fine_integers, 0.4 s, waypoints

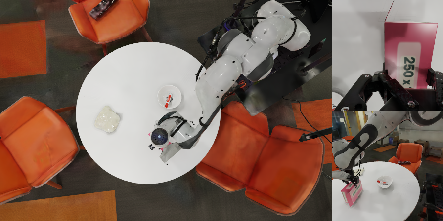R 728 117 113, 1 0 -100, 99 11 1, 61. Camera 726 174 1297, -10 -15 -98, -84 54 0
72800,11711,11345,20916,23379,122,6142

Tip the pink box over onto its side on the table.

72240,11575,12246,20912,23486,21,2059
